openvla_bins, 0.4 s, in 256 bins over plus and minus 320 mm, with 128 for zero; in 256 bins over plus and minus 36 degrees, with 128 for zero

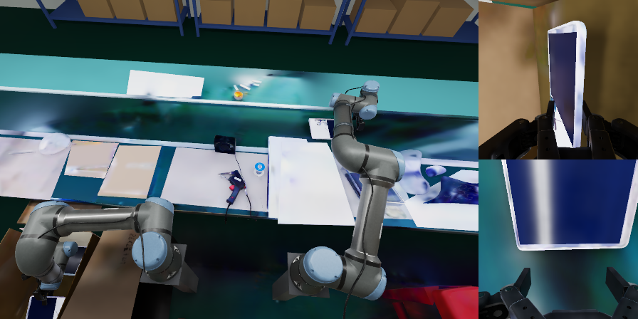R 705 -205 1418, 16 52 84, 4 -85 52, 88. L -992 730 1208, 3 100 6, 1 -6 100, 32. Camera 1079, 2 -57 -82

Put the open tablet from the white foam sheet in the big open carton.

128 128 128 128 128 128 255 128 132 135 145 128 128 145
